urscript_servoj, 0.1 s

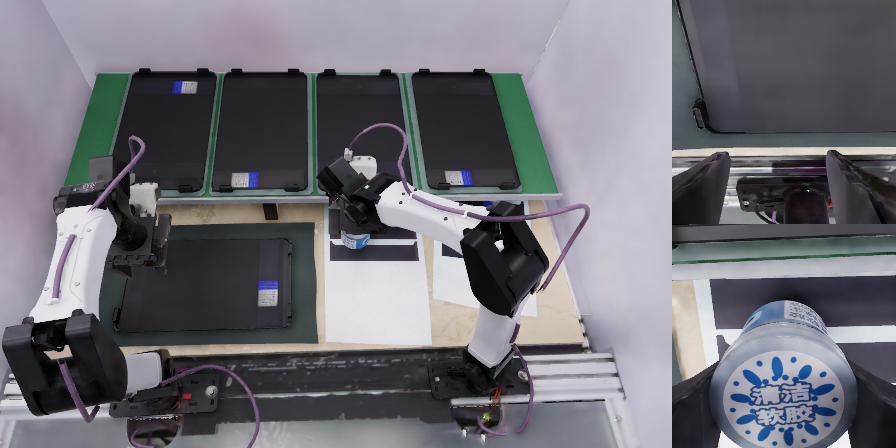R joints 41 103 73 -38 22 40, 321 -81 70, 50 -5 -86, -6 -100 3, 67. L joints 7 74 62 -67 1 9, 211 334 131, 17 0 -98, -3 -100 -1, 62. Camera -180 19 963, 49 -6 -87, -6 -100 3
servoj([0.7134, 1.7961, 1.2800, -0.6598, 0.3791, 0.6916]) # right
rq_move(65) # right
servoj([0.1261, 1.2948, 1.0884, -1.1762, 0.0204, 0.1531]) # left
rq_move(79) # left

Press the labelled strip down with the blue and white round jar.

servoj([0.7137, 1.8112, 1.2568, -0.5639, 0.3379, 0.6688]) # right
rq_move(96) # right
rq_move(78) # left
